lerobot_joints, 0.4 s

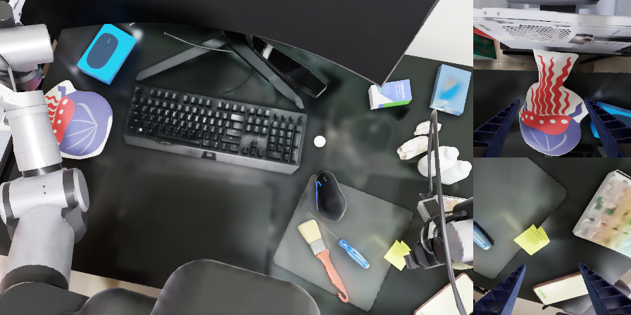R joints -24 -72 30 -99 -69 79 -95, 299 -407 65, 0 0 -100, 50 -87 0, 83. L joints -46 30 34 -67 -15 105 28, 396 543 141, -4 38 -93, 100 9 0, 103. Camera 142 -13 1121, 24 6 -97, 26 -97 0
{"right_j1.pos": -23.9, "right_j2.pos": -72.1, "right_j3.pos": 30.3, "right_j4.pos": -98.6, "right_j5.pos": -69.4, "right_j6.pos": 78.9, "right_j7.pos": -94.5, "right_grip.pos": 80, "left_j1.pos": -46.1, "left_j2.pos": 29.7, "left_j3.pos": 34.1, "left_j4.pos": -67.0, "left_j5.pos": -14.7, "left_j6.pos": 104.7, "left_j7.pos": 28.1, "left_grip.pos": 100}

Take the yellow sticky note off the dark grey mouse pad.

{"right_j1.pos": -25.2, "right_j2.pos": -72.9, "right_j3.pos": 32.9, "right_j4.pos": -102.7, "right_j5.pos": -67.8, "right_j6.pos": 78.7, "right_j7.pos": -106.5, "right_grip.pos": 81, "left_j1.pos": -46.1, "left_j2.pos": 29.7, "left_j3.pos": 34.1, "left_j4.pos": -67.0, "left_j5.pos": -14.7, "left_j6.pos": 104.7, "left_j7.pos": 28.1, "left_grip.pos": 100}
